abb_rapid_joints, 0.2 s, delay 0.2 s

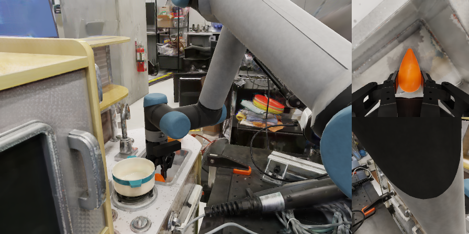R joints -219 -28 94 -156 -90 174, 574 -294 -44, -1 0 -100, 55 83 0, 35. Camera 224 410 483, 35 -87 -36, -93 -37 0
MoveAbsJ [-219.1,-28.4,94.4,-155.8,-90.1,174.4], vmax, fine, tool0;
g_MoveTo 35.1;

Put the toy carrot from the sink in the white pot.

MoveAbsJ [-219.0,-29.1,94.8,-155.4,-90.1,174.5], vmax, fine, tool0;
g_MoveTo 0.2;
